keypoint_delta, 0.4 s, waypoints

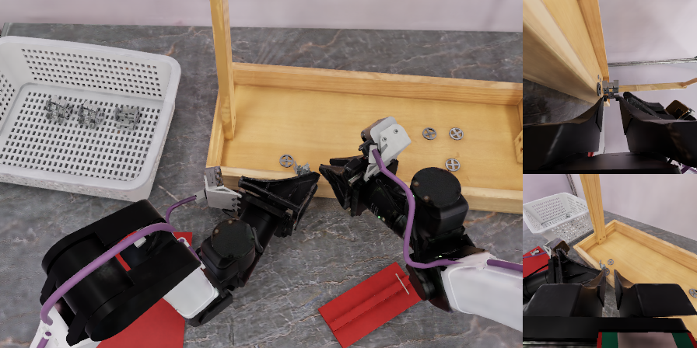R 104 719 400, -61 15 77, 79 4 62, 16. L 70 763 393, 47 3 88, 3 -100 2, 31. Camera 841, 0 88 47, 100 0 0

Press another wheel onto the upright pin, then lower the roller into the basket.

R528464532529580496566587496 L502500499500532498502470500
